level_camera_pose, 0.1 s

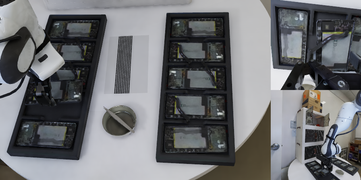R -306 796 527, -1 100 0, 0 0 100, 71. Camera 864, -10 83 54, 99 12 0
R424699382499600500500500600071

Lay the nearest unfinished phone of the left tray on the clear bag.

R431699386500600499477501597049
